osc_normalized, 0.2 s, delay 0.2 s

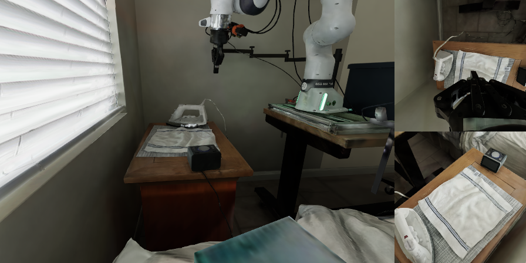R 454 -78 319, 0 -23 -97, 0 97 -23, 0. Camera 684 797 315, -16 -94 -30, -99 16 1

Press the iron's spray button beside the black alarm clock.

[0.084, -0.126, -0.057, -0.003, -0.007, -0.036, 1.00]
